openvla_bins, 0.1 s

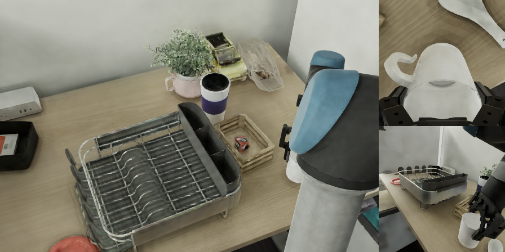R 303 93 1124, -8 86 50, 96 20 -19, 68. Camera 972, 0 -68 -73

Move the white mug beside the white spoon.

128 129 129 128 128 128 83
